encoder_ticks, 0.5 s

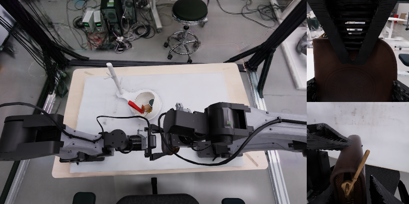R joints 83 63 63 -71 -3 82, 19 -89 187, 0 32 -95, 0 -95 -32, 34. L joints -85 89 14 73 5 1, 18 -70 162, 0 -100 -3, -100 0 0, 78. Camera -70 -19 737, 40 0 -92, -3 -100 -1
2989,2762,2760,1241,2019,2984,34,1083,3063,2211,2884,2102,2057,78

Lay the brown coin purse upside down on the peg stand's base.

2993,2761,2757,1257,2022,2991,11,1083,3064,2211,2886,2105,2057,74
